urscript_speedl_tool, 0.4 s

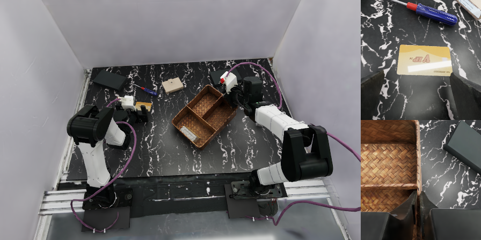R 201 722 560, -48 50 72, 69 -29 66, 5. L -229 838 568, 15 22 96, 99 -8 -14, 90. Camera 868, -1 86 52, 100 1 0

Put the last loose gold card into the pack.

speedl(in_tool([0.000, 0.000, 0.000, 0.00, 0.00, 0.00]), a=5) # right
rq_move(255) # right
speedl(in_tool([0.001, 0.000, 0.001, 0.00, 0.00, 0.00]), a=5) # left
rq_move(0) # left
